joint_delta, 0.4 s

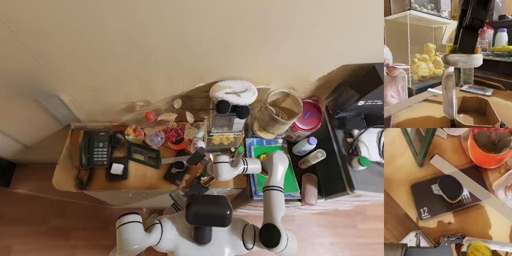R joints 77 94 -120 -106 -106 -98 225, 265 -5 136, 13 17 -98, 76 -65 -1, 39. L joints 28 -118 140 75 20 34 -14, 249 -20 17, 71 -68 -18, -69 -72 0, 60. Camera 23 34 1190, 42 2 -91, 5 -100 0

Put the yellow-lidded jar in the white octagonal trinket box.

R409503474436430488576493 L500500500500500500500459
